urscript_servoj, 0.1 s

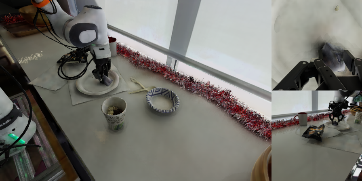R joints -12 6 13 -151 -4 157 70, 428 17 20, -1 0 -100, 90 43 0, 43. Camera 132 -534 494, 52 53 -68, 73 -68 3
servoj([-0.2126, 0.1045, 0.2280, -2.6354, -0.0778, 2.7401, 1.2284])
rq_move(130)

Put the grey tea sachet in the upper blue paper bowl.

rq_move(248)
